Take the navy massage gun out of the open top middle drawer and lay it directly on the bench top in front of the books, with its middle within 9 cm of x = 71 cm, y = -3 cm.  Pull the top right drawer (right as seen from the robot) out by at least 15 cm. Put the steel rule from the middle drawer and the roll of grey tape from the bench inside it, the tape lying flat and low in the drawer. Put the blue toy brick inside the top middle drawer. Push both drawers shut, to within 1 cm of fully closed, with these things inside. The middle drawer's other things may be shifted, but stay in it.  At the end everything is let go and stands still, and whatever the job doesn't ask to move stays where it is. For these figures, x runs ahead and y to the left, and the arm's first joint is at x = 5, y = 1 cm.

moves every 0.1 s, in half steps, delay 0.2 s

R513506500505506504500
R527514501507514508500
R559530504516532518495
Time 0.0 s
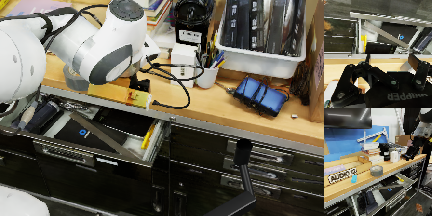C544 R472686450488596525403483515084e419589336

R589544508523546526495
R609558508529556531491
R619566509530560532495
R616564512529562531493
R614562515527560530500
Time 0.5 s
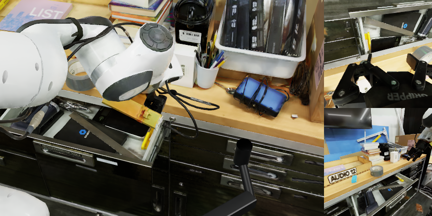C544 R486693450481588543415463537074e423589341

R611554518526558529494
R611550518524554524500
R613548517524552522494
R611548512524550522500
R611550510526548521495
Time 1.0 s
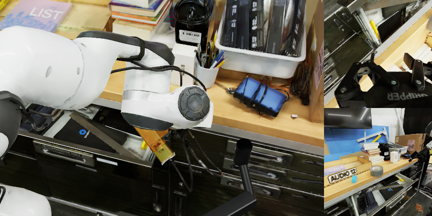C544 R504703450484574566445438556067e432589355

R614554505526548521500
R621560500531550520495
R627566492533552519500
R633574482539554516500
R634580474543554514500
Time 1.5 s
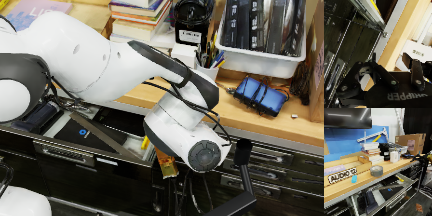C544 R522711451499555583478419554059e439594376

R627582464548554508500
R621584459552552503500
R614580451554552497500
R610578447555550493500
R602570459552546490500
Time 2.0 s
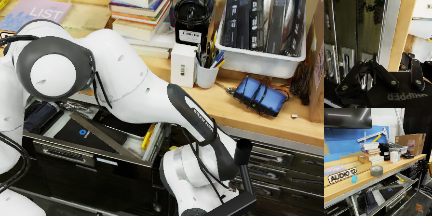C544 R543724444529527592500404528059e453609394

R595562474547540489500
R580544513532526492500
R564526544521514494500
R548506555512506494500e530528488
R539492550508504496500e522508479
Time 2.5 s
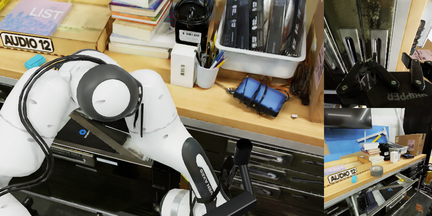C544 R557735439551504586501400503059e469626400

R531492525503504497500
R526492503500506497500
R518494497
R511496496
R508496499
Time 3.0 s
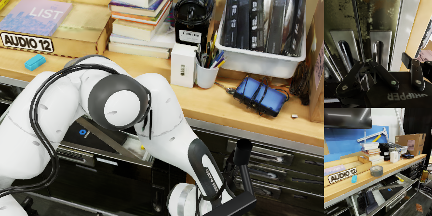C544 R561736446551499586500400499059e472630399

R508496499
R508494499
R507492498
R504492498
R501494498
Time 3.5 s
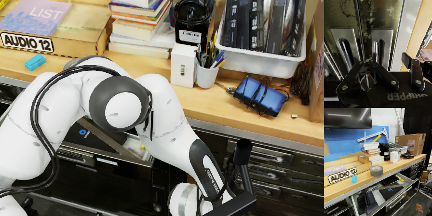C544 R562736446552499585499400500059e472630399

R498496499
R496498499
R496500499
R496500499
R497500497
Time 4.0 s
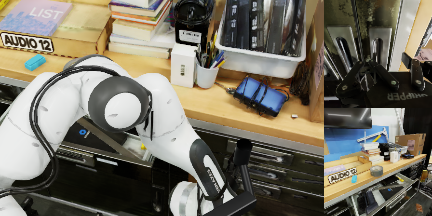C544 R563736446553499585499400500059e472629398

R497500497
R497500497
R497500497
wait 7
R504498511500500500494
R508496522500500500494
R512496533500498500494
R516498541e508502491
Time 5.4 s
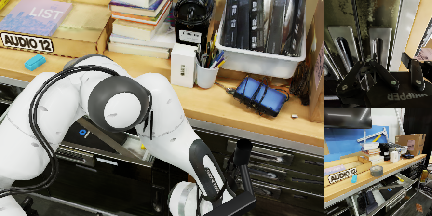C544 R563735446553499585499400499053e472629398

R519502544e512504489
R520504542
R522504533
R523506529
R521506519e517508485
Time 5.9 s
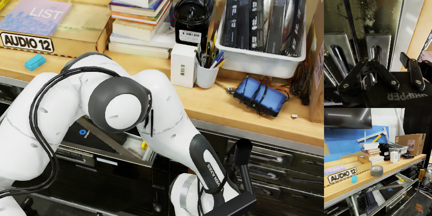C544 R563734453552499585499400499052e472629397

R518508512e517508485
R515508504500500500460
R513508500500500500460
R512508502499500502460
R510502503500498500461
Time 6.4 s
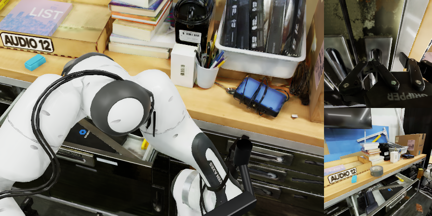C544 R564735455553499585499400499040e473629396

R510496500501498498468e511504486
R510496500501498498468e511504486
R506496487501498498468
R500496472
R491496438
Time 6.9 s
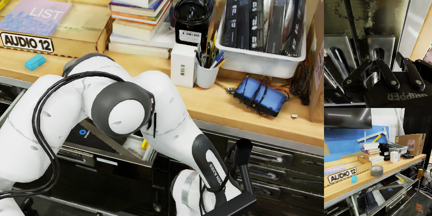C544 R564735454554500584500400500033e474628395

R480496407
R472496379e521480442
R465496361e522478438
R463496355
R463496355
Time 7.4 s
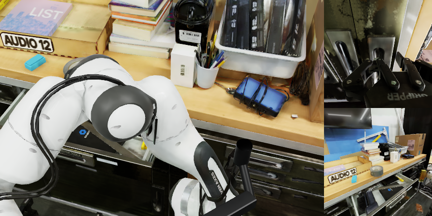C544 R562735446553499585500400500033e475627392

R465496359
R467496363
R469496372
R472494379
R478494403
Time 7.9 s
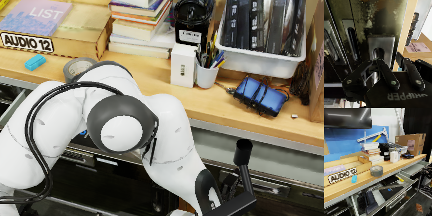C544 R554735422552499585500400499033e478625383

R486494425
R493494451
R500494472
R502494481
R504494483
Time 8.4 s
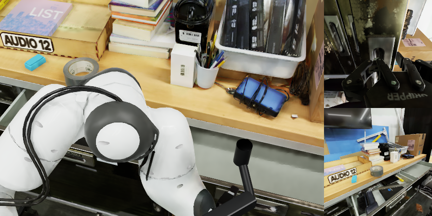C544 R551735411553499585500400500033e479624379

R504494483
R504494483
R504494483
R504494485
R504494488
R506494492
R507494495
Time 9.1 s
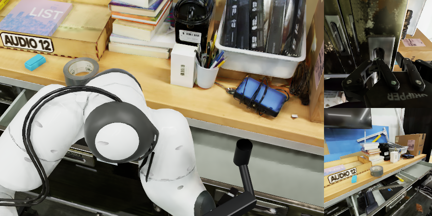C544 R550735410552500585500400500033e479624378

R508494499
R508494499
R508494499
R508494499
R508494499
R508494499
R508494499
R508494499
R508494499503500500519
R508494499503500500519
R508494499503500500519
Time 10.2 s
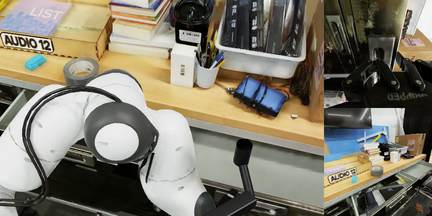C544 R550735409552500585500400500033e480624378

R503502500502500501511
R500500500500500500500
R500500500
hold
hold
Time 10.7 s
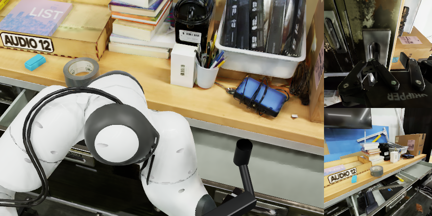C544 R553733407554497584498400498051e480624377

R489500491
R477500481
R453502475496510499500
R429504473491520498500
R405508487480538496500
R383512508470552496500
R355512545451538497500
R332512575435520501500
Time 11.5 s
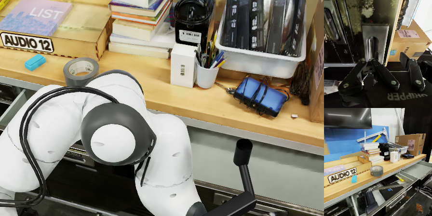C544 R550731399568495573492400501051e476619376

R331502585426490502500
R342488581423470502500e332360441
R359480566425456504500e334374412
R369476554426446502500
R376476549428438501500
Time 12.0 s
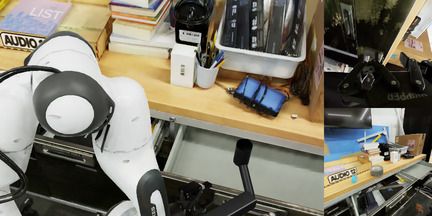C544 R530730410569520569489408537051e456602375

R377480547428434501500
R380486547429430502500
R385490546429428499500
R397492545432428499500
R406496540432430499500
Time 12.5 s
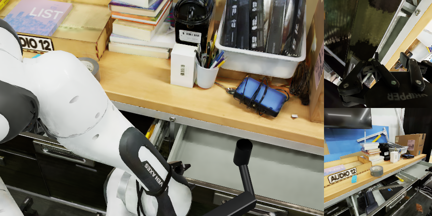C544 R516723418542547577472426561051e434590360

R415500535436436497500
R425502529440440495500
R434504524445444492500
R440506521449448490500
R445506520452448487500
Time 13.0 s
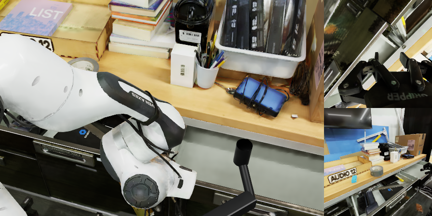C544 R504718426513571569448446566051e423587355

R448504520454448486500
R450502524454446484500
R453500526455442482500
R452498531457436480500
R450496534455430482500
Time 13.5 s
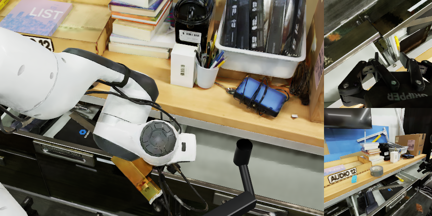C544 R496717430497586550427464558051e419587354

R450498537457426480500
R450498539457422480500
R453500542460420480500
R456504544460418480500
R459510547461418481500
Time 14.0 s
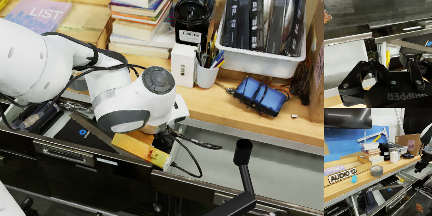C544 R487714435489597523406483529051e417587357

R463514549463416483500
R464516554464414481495
R465516556465412482495
R459518560467410484495
R457518563467408486500
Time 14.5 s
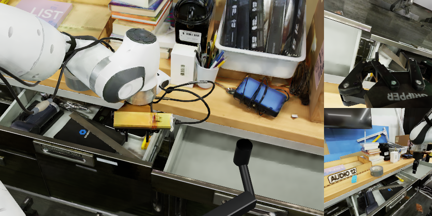C544 R481713439496600495401495488046e418587362

R454524566467406486500
R452530569466406488500
R451546571468410489500
R449560572469414490500
R453590568477430494500
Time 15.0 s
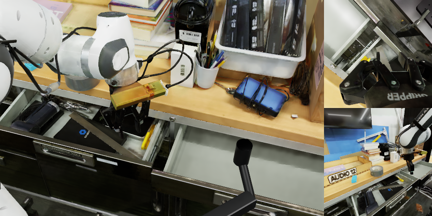C544 R476714445513596475416497446045e422589370

R457616563483444499500
R463628555490460502500
R468630556497472503500
R469608554502478504500
R468586552505480504500
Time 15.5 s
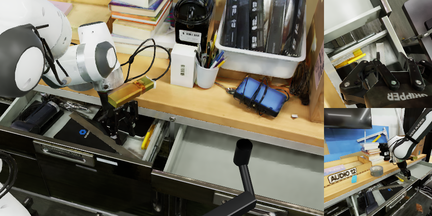C544 R473729448523591466431491428045e429592381

R468556549506482502500
R468536546507482501500
R466524545507482501500
R466520542507480501500
R464520541506480502500
